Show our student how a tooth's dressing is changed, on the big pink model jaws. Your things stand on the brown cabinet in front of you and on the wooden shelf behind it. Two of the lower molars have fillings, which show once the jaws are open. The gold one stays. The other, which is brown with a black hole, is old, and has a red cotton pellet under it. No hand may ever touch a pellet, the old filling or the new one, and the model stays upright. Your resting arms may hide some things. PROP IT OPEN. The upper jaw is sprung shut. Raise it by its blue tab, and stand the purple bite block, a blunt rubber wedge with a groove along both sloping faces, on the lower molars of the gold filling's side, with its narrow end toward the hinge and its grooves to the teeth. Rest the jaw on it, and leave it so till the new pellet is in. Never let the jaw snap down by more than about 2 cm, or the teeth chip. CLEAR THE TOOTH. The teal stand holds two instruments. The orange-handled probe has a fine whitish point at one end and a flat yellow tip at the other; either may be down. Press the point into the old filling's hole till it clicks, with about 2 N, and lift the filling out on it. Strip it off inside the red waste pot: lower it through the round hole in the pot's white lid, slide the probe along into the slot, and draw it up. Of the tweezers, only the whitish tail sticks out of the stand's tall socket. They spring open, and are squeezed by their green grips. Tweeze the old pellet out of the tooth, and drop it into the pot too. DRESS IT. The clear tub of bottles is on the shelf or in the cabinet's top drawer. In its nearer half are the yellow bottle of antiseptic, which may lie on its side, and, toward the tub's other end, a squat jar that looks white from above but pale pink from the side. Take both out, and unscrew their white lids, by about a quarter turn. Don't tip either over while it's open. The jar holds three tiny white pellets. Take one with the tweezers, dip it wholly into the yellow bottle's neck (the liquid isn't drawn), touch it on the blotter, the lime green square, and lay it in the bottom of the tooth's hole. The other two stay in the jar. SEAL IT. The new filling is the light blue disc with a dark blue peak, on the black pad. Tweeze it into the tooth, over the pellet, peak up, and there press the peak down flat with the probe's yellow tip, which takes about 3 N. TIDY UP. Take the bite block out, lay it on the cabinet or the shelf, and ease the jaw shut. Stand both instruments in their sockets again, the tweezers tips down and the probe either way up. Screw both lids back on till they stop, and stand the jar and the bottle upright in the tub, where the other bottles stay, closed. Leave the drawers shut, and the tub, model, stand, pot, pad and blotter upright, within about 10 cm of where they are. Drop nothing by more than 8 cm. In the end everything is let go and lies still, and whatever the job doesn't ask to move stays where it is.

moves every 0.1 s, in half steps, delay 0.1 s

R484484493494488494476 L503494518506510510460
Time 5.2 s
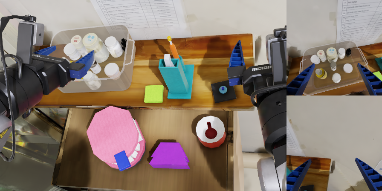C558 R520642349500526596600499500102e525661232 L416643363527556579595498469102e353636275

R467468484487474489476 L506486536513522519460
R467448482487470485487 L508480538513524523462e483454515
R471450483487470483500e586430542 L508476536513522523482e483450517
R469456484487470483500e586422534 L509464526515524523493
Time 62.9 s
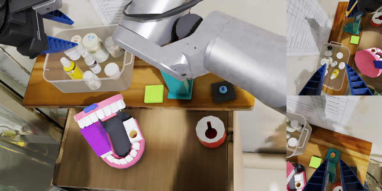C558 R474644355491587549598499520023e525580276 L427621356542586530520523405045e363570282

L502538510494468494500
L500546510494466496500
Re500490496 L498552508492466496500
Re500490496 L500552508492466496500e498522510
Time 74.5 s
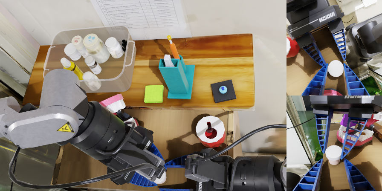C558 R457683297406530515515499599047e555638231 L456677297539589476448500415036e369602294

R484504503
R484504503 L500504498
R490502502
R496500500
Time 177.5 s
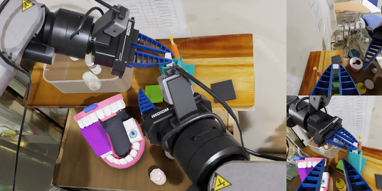C558 R463638329449530581586524545039e558588252 L472641346588546486484500401013e384608297

L498504500
hold
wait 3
L500500500500500500514
L500500500500500500514
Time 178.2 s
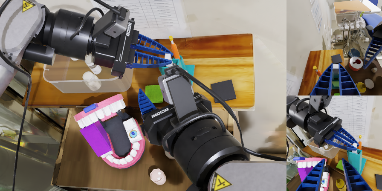C558 R463638329449530581586524545039e558588252 L472641346588546486484500401014e384608297

L500500500500500500511
hold
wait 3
L474486505
L448472509
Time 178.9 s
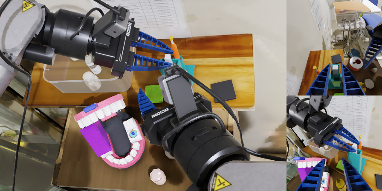C558 R463638329449530581586524545039e558588252 L471641346588546486484500401025e383608297

L454470510
L482440495498486504500
L495408480495472510500
L495400476497470512500
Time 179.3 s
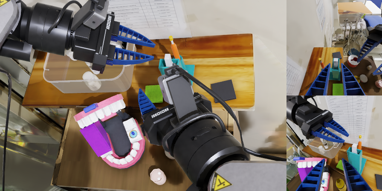C558 R463638329449530581586524545039e558588252 L464632347587548492493496400025e375603295

L499410476497470514500
L501428482497468516500
L501444488499468514500
L504462494497468514500
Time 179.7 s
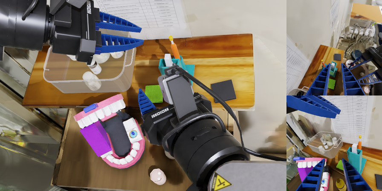C558 R463638329449530581586524545039e558588252 L463615344581557511520491402025e364588290

L506468498497468514500
L508476500497470514500
L508482502495470516500e526462497
L510494503495468516500e534468500
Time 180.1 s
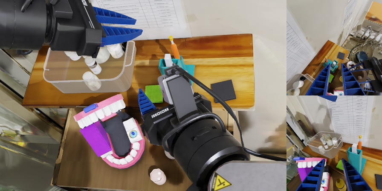C558 R463638329449530581586524545039e558588252 L464610344570566528545490411025e365578287

L514498503495468514500
L512514507495470514500
L515524511495470514500
L513546515495470516500
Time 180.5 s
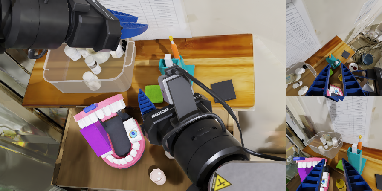C558 R463638329449530581586524545039e558588252 L466612346554574540567491426025e373572288

L515560517495472514500
L511548511497482510500e539522518
L509548512498486508500e531532520
L515558513496484504500
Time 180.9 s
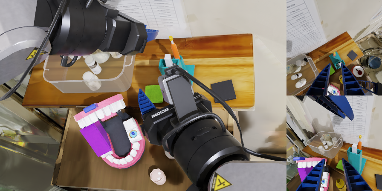C558 R463638329449530581586524545039e558588252 L467622350539580546580496440025e383572290

L515568511494486508500
L508548510496490506500
L506540508498492504500
L504538510498492504500
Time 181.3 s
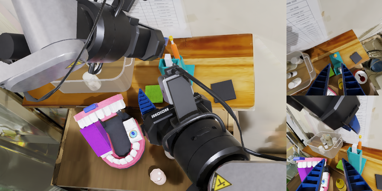C558 R463638329449530581586524545039e558588252 L469632353531582548586497448025e389577293

L506538506498494504500
L506528506498496502500e516522507
L506524504498496502500e512522507
L506520502
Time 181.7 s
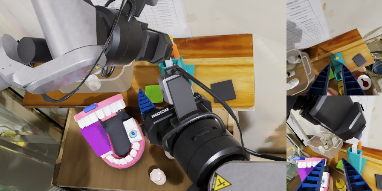C558 R463638329449530581586524545039e558588252 L470639355527583548588499453025e393580294

L506514502498498500500
L504512502
L504514502500498502500
L504516502500496502500
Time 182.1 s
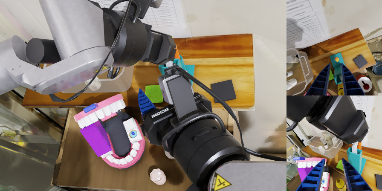C558 R463638329449530581586524545039e558588252 L470642356526584548589499455025e394582295

L504512500
L502506500
hold
L504502498
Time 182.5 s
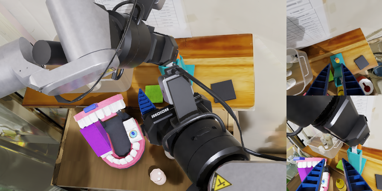C558 R463638329449530581586524545039e558588252 L471644356524584548590499456025e395583295

L504502498
hold
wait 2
L504512506
L506522510
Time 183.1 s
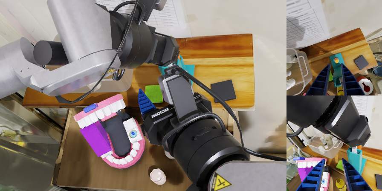C558 R463638329449530581586524545039e558588252 L471644356524584548590499456025e396583295

L506524510
L504512506
L502510506
L502512506
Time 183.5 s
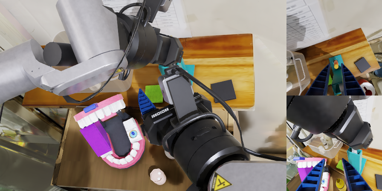C558 R463638329449530581586524545039e558588252 L472648358524584548590499456025e398585296

L502514506
L504512506
L504512508
L502512506
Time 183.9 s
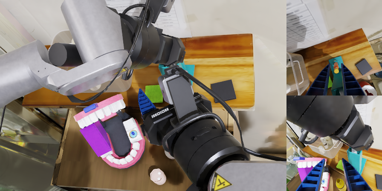C558 R463638329449530581586524545039e558588252 L473650359524584548590499456025e399587296

L500506502
hold
hold
hold
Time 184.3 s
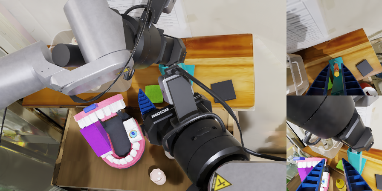C558 R463638329449530581586524545039e558588252 L473651360524584548590499456025e399587296

R500500500500500500491 L502500500500502502474
R500500500500500500491 L502500500500502502474
R500500500500500500495 L500498500498500500488
L500498500498500500490
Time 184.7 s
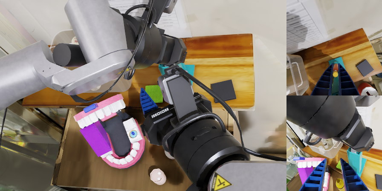C558 R463638329449530581586524545031e558588252 L473651360524584548590500456011e400587296

L500500500500500500490
L502500498500500500490
L500470500
L498440500
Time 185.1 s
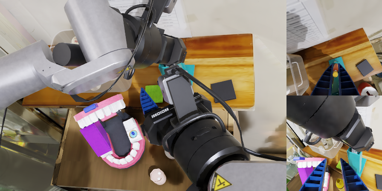C558 R463638329449530581586524545031e558588252 L473651360524585548590500456011e400587296

L502446502
L502448504
L498438502
L504448502
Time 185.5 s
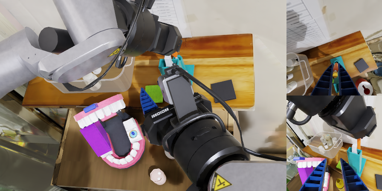C558 R463638329449530581586524545031e558588252 L473640360523585547590500456011e400583295

L492452502498498492490
L478442503491498486490
L478442509493496488490
L468458510487494481490
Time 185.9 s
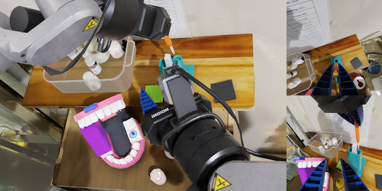C558 R463638329449530581586524545031e558588252 L471629360528585545590493457011e398579294

L456464508481496473490
R484508503493504514500 L441466517478492469490
R468514508483510527500 L450470510476492469490
R460510508479510529500 L456476506476492469490
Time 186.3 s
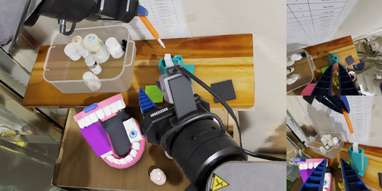C558 R461639329449530581585532542031e557590253 L462621361543584534588471462011e389579294

R460502508481510529500 L460480504478492469490
R468482510482512531500 L462486500478492469490
R472466507480512531500 L466488498476492469490
R478440507483512529500 L468492496477492471490
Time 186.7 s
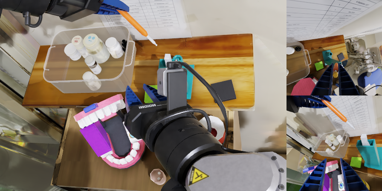C558 R454638331449532580578556527031e553593259 L455617361560577523580446473011e380583294

R478424507485510529500 L470494495479492471490
R484446503493504516500 L480496499487496483490
R492446504493504514500 L482500499489496485490e478504495
R494436504485510523500 L486496493485496477490e470510493
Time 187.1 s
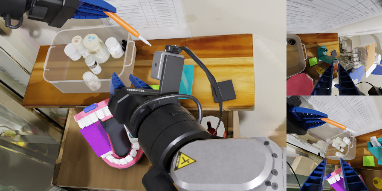C558 R451628331449532580569571515031e552589259 L451615360572568516570430484011e375587294

R492432506493508518500 L476504499485494485490
R496438504491508520500 L480504497483494481490
R504436502483510529500 L482496491481494471490
R522462499484512531500 L474502491478492469490
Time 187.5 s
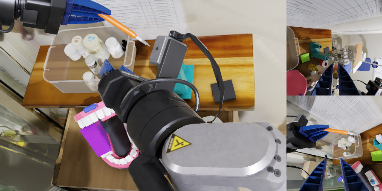C558 R450616331449533580556582502031e552584258 L448615358581557511558419495011e369590293

R542500498483512529500 L475502489477492471490
R530518495489506515500 L479504489477492471490
R510508498 L481506487479492471490
R498498498 L481508485477492471490
